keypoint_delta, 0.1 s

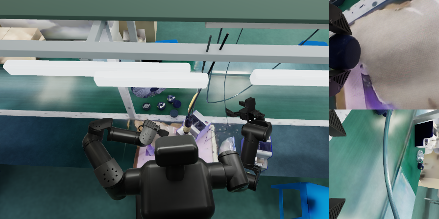R 440 1047 654, -35 57 74, 90 -2 44, 108. L -138 1169 530, -24 89 39, -45 25 -86, 66. Camera 1204, -1 86 51, 100 1 0

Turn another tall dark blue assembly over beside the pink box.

L501506499503494513489504486
